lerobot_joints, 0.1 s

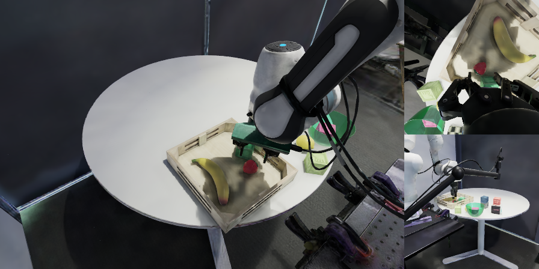R joints 25 23 -11 -139 15 162 61, 476 92 71, 0 1 -100, 86 51 1, 69. Camera 222 490 608, 56 -44 -71, -61 -79 1
{"j1.pos": 24.8, "j2.pos": 23.3, "j3.pos": -11.3, "j4.pos": -139.1, "j5.pos": 15.0, "j6.pos": 161.8, "j7.pos": 61.1, "grip.pos": 78}

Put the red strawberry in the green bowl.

{"j1.pos": 24.9, "j2.pos": 23.8, "j3.pos": -11.3, "j4.pos": -138.8, "j5.pos": 14.9, "j6.pos": 161.7, "j7.pos": 61.3, "grip.pos": 78}
